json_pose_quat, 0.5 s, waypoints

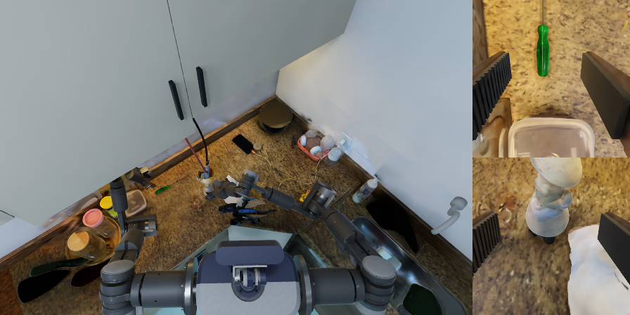R 495 144 138, 43 42 -80, 70 -72 0, 72. L 532 463 159, 18 -28 -94, -84 -54 0, 54. Camera -87 35 1383, 53 -1 -85, -2 -100 0
{"right": {"position": [0.495, 0.144, 0.138], "rotation": [0.121, -0.879, -0.356, -0.294], "gripper": 0.072}, "left": {"position": [0.532, 0.463, 0.159], "rotation": [0.079, 0.865, -0.473, 0.147], "gripper": 0.054}}

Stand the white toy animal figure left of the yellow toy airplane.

{"right": {"position": [0.525, 0.175, 0.087], "rotation": [0.118, -0.876, -0.360, -0.299], "gripper": 0.075}, "left": {"position": [0.532, 0.463, 0.158], "rotation": [0.079, 0.865, -0.474, 0.146], "gripper": 0.055}}
